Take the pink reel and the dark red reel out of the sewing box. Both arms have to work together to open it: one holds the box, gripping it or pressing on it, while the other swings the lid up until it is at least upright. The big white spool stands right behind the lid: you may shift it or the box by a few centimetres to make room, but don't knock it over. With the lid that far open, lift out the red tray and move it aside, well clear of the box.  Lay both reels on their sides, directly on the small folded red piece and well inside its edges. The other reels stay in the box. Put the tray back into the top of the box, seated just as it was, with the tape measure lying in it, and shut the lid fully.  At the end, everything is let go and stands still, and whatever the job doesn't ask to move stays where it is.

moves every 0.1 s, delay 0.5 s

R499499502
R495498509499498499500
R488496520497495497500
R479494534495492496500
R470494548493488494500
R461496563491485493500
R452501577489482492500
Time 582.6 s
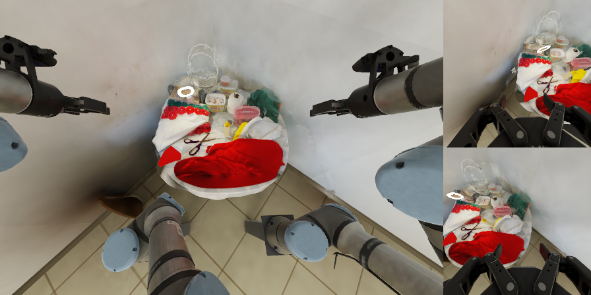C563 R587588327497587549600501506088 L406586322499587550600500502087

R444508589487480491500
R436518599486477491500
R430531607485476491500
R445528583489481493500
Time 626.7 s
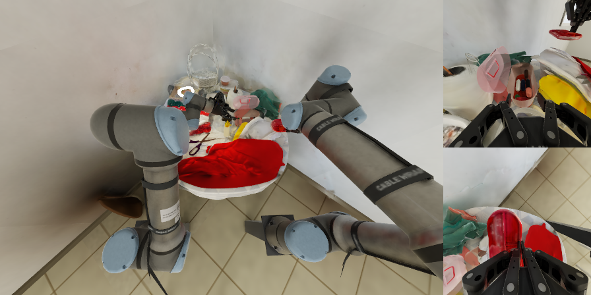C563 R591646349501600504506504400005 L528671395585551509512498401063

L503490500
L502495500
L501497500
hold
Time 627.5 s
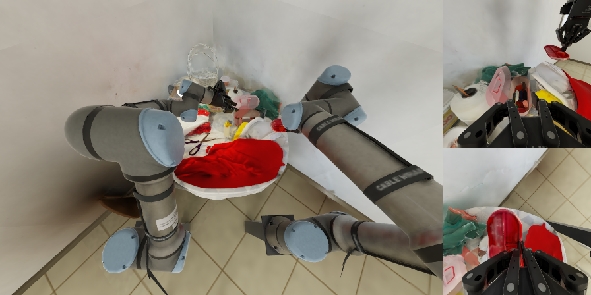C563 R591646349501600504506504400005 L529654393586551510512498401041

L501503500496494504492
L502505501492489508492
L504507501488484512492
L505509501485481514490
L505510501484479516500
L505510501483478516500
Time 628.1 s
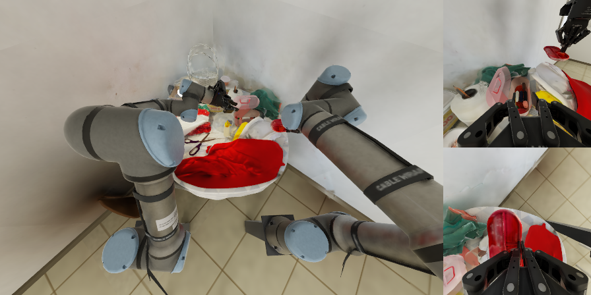C563 R591646349501600504506504400005 L529653393586551510512498401041

L505509501483478516500
L505508501483478516500
L505509501483478516500
L505509500483478517500
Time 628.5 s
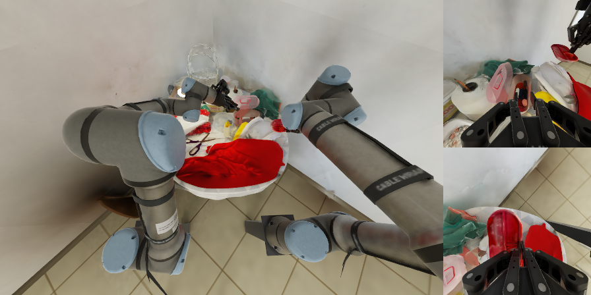C563 R591646349501600504506504400005 L530655394578560515526489404033

L505509500483478517500
L505508500483478517500
L505508500484478517500
L505509500483478516500
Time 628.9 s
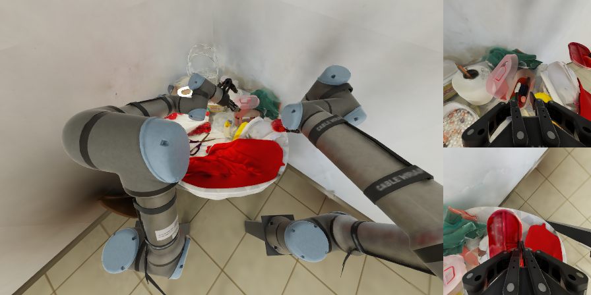C563 R591646349501600504506504400005 L531657394566573518545481413031

L504511500483478516500
L504511500483479516500
L503509500487483513500
L503509499488484512500
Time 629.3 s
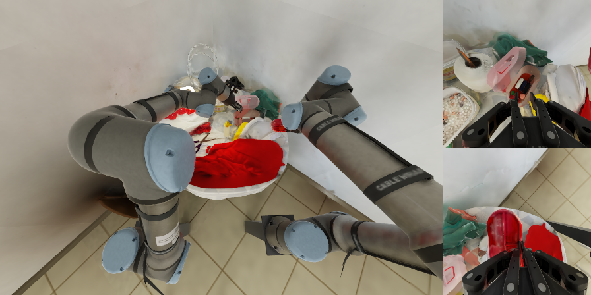C563 R591646349501600504506504400005 L533659394552584518563477426031

L503508499489485511500
L503508499489486511500
L503508500489487510500
L503508500490487510500
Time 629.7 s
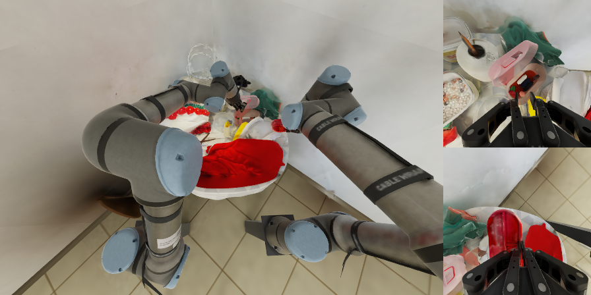C563 R591646349501600504506504400005 L534661394537592514578477441031

L503507500490488509500
L502507499491489509500
L502506499492490508500
L502506499493491507500
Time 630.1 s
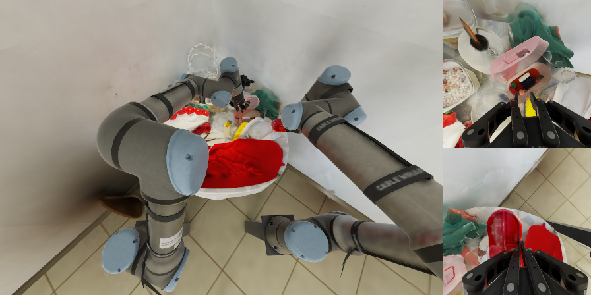C563 R591646349501600504506504400005 L535662394527596509586480453031

L502506499493491507500
L502506500493491507500
L502506500493491507500
L501506500494493505500
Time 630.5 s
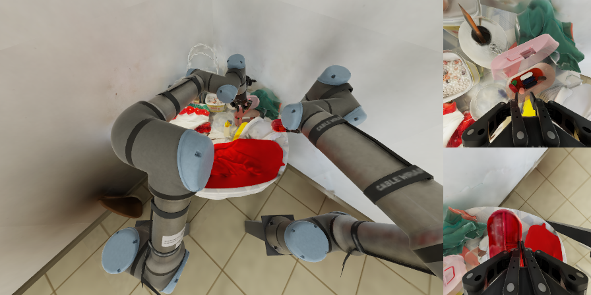C563 R591646349501600504506504400005 L536663394519598504592483464031

L501506500494493505500
L501506500494493505500
L501506499494493506500
L502506499494492506500
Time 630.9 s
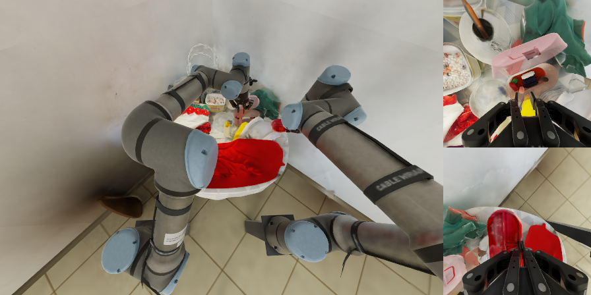C563 R591646349501600504506504400005 L536664394514599500595486470031

L502506499493492507500
L501505500495494505500
L501505500496496504500
L500504500498497502500
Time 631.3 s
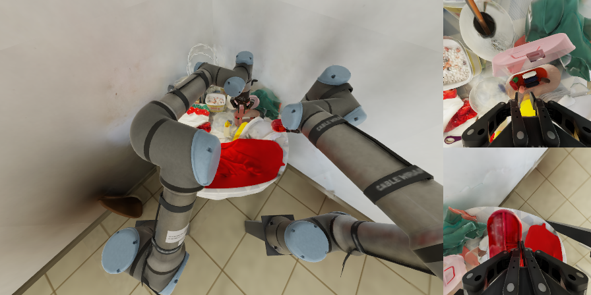C563 R591646349501600504506504400005 L536665394510599496597489478031

L500504500
L500503500
L500503500
L500503500
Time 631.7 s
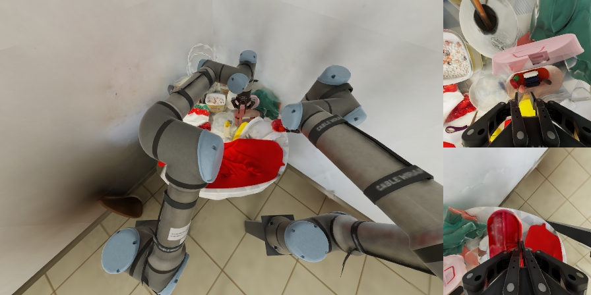C563 R591646349501600504506504400005 L537665394505599491598493484031

L500502500
hold
hold
hold
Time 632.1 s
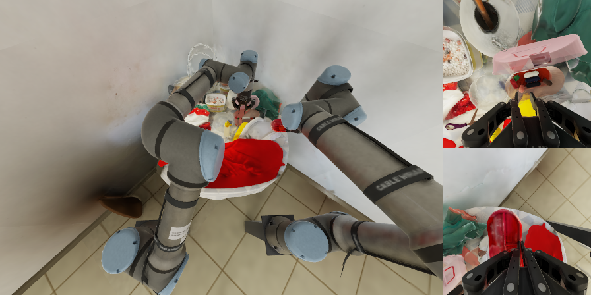C563 R591646349501600504506504400005 L537666394505599491599494485031

hold
hold
L500505499499499501500
L500510499499497502500
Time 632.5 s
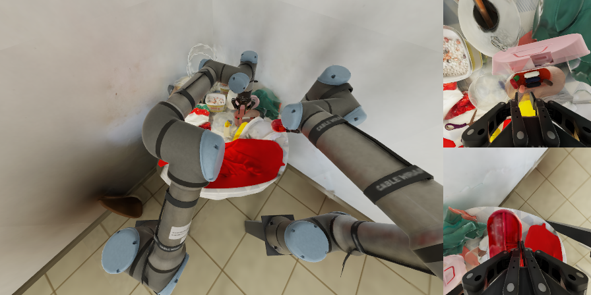C563 R591646349501600504506504400005 L537666394505599491599494486031

L500515498498496503500
L501517498498495504500
L501517498498495504500
L501516498499495503500
L501515498499495503500
L500514498499496502500
L500513499
L500513498
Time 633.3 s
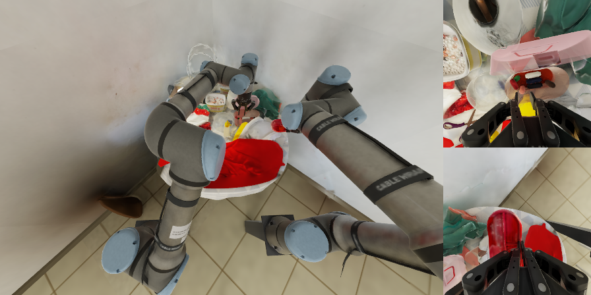C563 R591646349501600504506504400005 L537670393502599489599496489031

L500511498
L500510498
L500509498
L500509499
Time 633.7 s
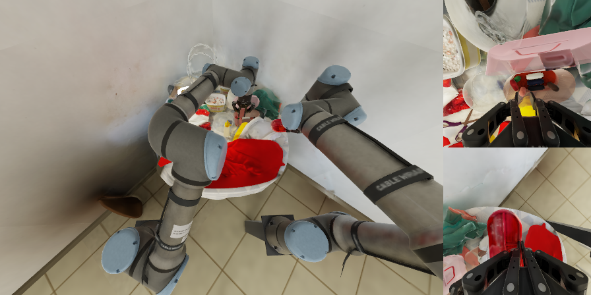C563 R591646349501600504506504400005 L537673393501599489600498492031

L499508499
L499508499
L499507499
L499506499
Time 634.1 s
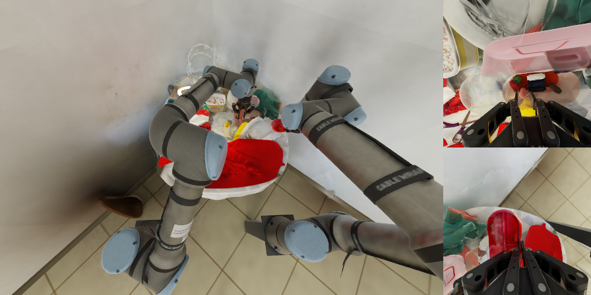C563 R591646349501600504506504400005 L537675393500599488600499493031

L500506499
L500506499
L500506499
L500506499
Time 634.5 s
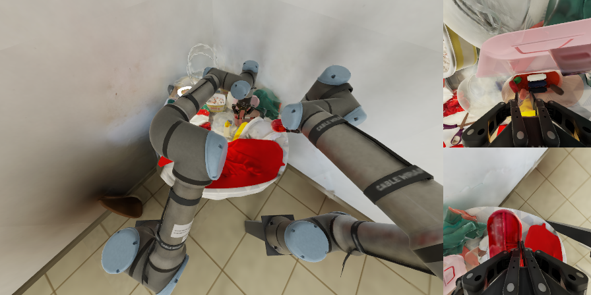C563 R591646349501600504506504400005 L537677393500599488600499493031

L500506499
L499505499
L499505499
L499505498
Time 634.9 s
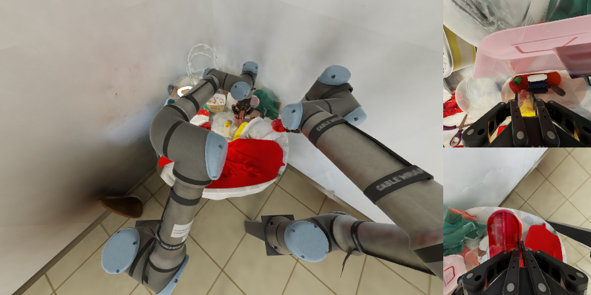C563 R591646349501600504506504400005 L537678393500599488600499493031

L499506499
L500505499
L500504499
L500503499
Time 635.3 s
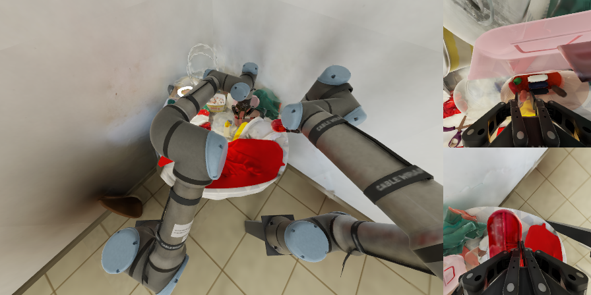C563 R591646349501600504506504400005 L537679393500599488600499493031

L500502499500500500468
L500502499500500500468
L500502499500500500468
hold
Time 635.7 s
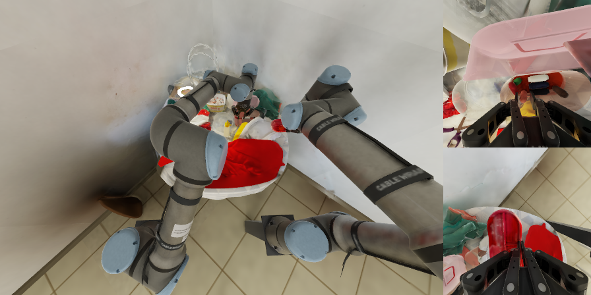C563 R591646349501600504506504400005 L537680392500599488600499493031

L500500500500500500483
L499500500500500500484
L500499500500500500484
hold
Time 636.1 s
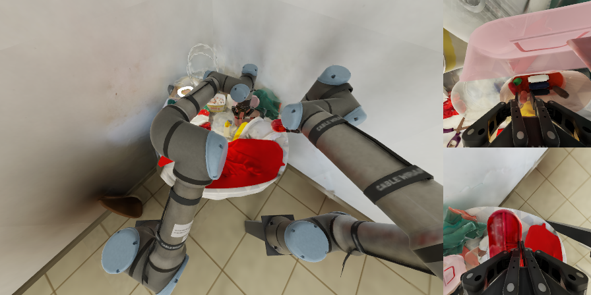C563 R591646349501600504506504400005 L537680392500599488600499493016

hold
hold
hold
hold
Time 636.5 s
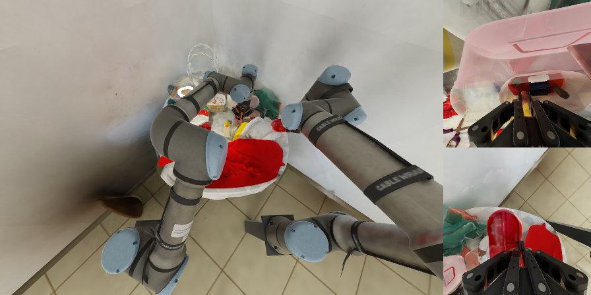C563 R591646349501600504506504400005 L537680392500599488600499493016

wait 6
L500495500
L499490500
L499478501
L499467501
L499451502
L499439502
L498437502503508498490
L498439500505515496490
L496445497508522494490
L494449495510526492490
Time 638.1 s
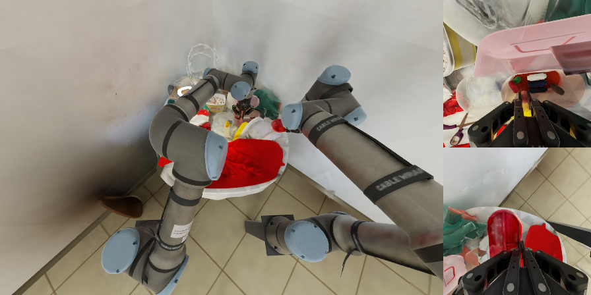C563 R591646349501600504506504400005 L537676392500599488600499493016

L491454491510529491490
L489456488511530491490
L486458484511531491490
L484460481511531491490
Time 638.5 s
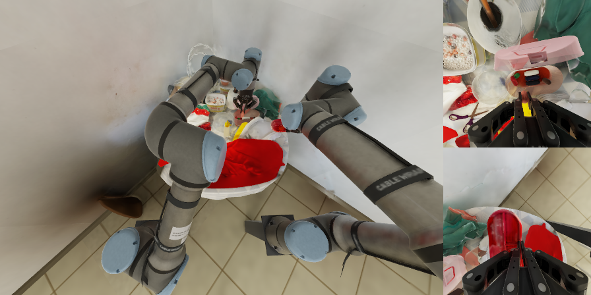C563 R591646349501600504506504400005 L537659393502600491599497486016

L481462476511531491490
L478464473511531491490
L482473478509523493490
L487483485506516495490
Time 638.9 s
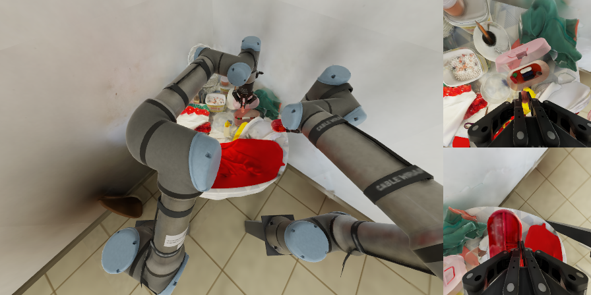C563 R591646349501600504506504400005 L535648390508600499592492462016

L492491491504509497490
L496497495502505499490
L498500498
L499501499
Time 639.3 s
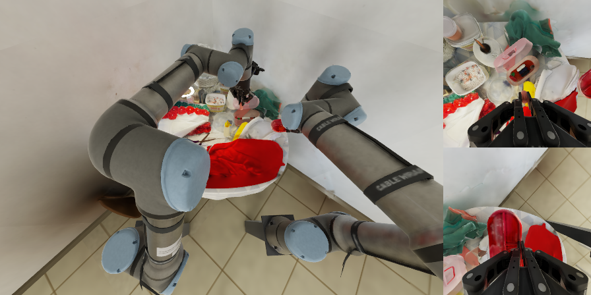C563 R591646349501600504506504400005 L531638385516599505579490439016

hold
hold
hold
hold
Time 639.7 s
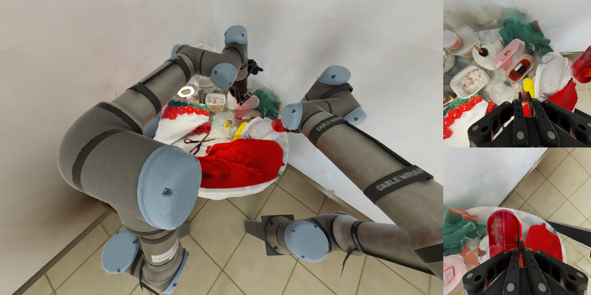C563 R591646349501600504506504400005 L529635383519598507573491433016

hold
L497502501
L490505501498500499490
L479511502497501499490
